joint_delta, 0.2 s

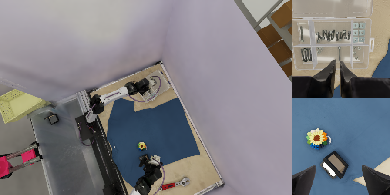R joints 15 85 66 -36 -23 -22, 330 -159 140, 39 51 -77, 73 -68 -9, 89. L joints 5 122 108 -41 -2 -3, 522 345 111, 55 7 -83, 13 -99 1, 7. Camera 385 24 1313, 10 21 -97, 91 -41 0

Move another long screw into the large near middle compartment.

L560561590456579564499
